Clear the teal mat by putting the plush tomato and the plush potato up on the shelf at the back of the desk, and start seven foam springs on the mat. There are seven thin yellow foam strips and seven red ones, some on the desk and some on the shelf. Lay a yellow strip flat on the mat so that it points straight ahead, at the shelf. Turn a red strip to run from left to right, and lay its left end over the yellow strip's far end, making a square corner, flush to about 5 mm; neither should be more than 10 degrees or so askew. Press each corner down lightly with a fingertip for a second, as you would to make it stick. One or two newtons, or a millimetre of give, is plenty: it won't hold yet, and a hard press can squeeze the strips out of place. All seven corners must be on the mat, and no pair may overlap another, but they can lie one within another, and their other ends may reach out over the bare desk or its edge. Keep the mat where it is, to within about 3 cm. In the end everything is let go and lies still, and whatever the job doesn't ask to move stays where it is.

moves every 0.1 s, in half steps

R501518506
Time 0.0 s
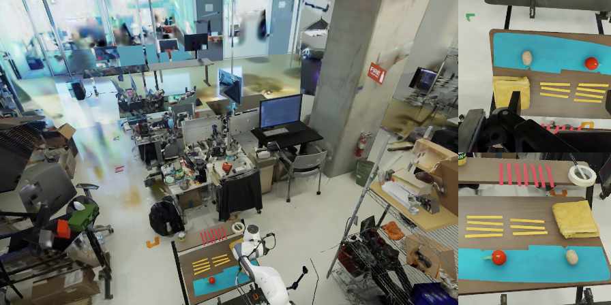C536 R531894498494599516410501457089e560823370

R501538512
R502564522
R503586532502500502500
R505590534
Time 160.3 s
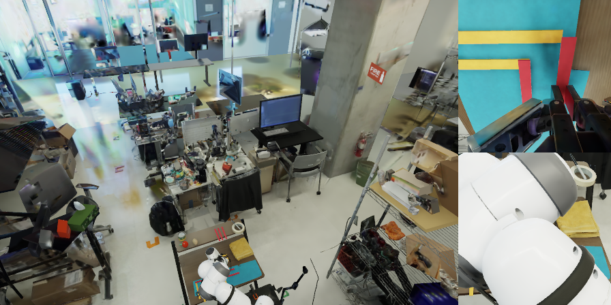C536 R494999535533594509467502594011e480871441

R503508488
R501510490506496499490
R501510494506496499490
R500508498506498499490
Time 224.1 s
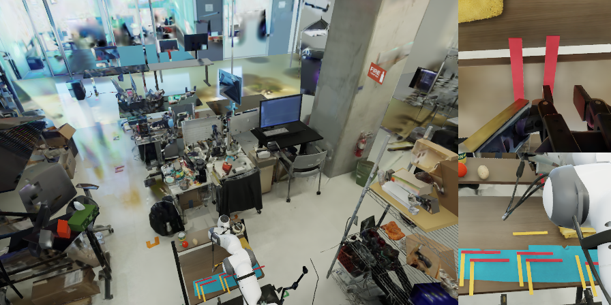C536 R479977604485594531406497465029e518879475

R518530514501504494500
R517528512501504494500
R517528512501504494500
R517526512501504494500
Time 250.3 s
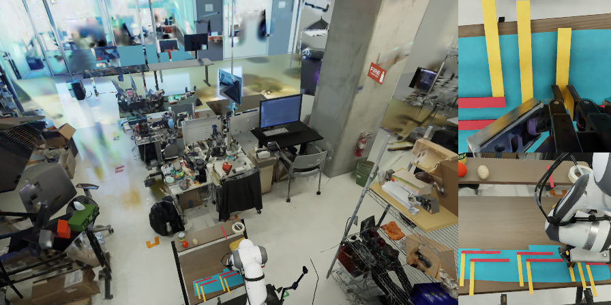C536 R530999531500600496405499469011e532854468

R506494516508496501490
R504492516508496501490
R504490516508496501490
R503492512506496501490
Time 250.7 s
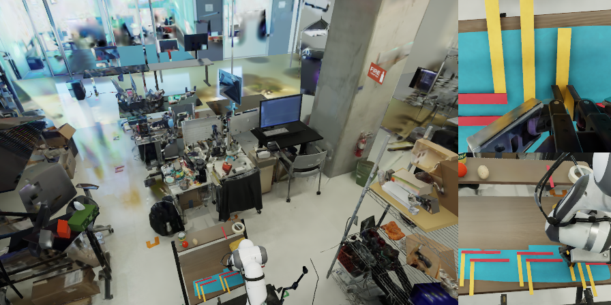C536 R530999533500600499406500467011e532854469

R503494506
R500496500
R500496498
R498496496
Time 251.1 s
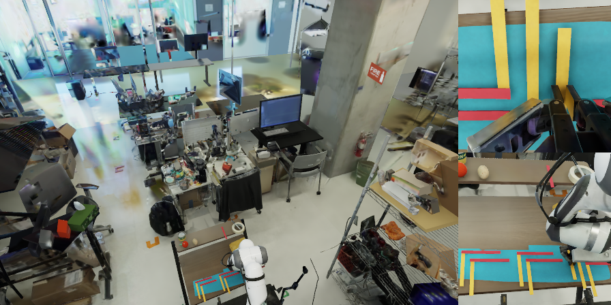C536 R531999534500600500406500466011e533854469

R498496496
R500496496
R500496496
R500496496
R500496496
R500496496
R500496496
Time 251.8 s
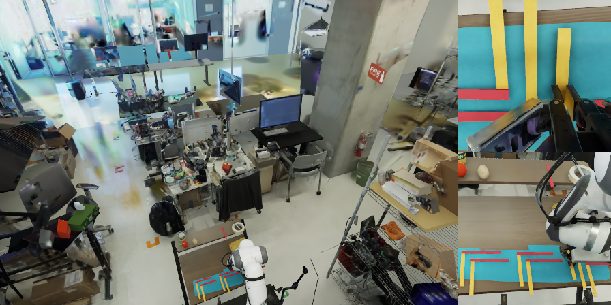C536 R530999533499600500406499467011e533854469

R500496498
hold
hold
hold
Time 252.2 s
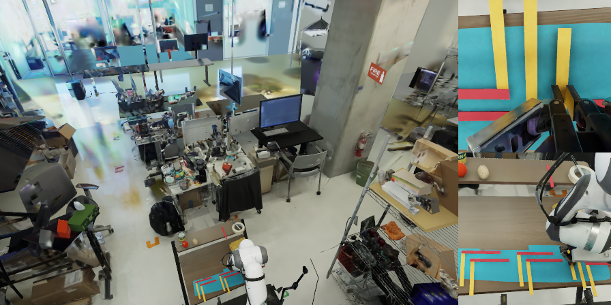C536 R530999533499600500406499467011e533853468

hold
hold
R500502500500500498514
R500500500500500498509
R502496500500500498509
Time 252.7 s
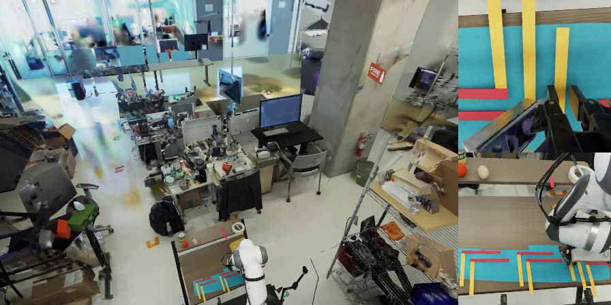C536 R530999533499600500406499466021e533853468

R504492500
R502472504
R501454508
R487428531502502500500
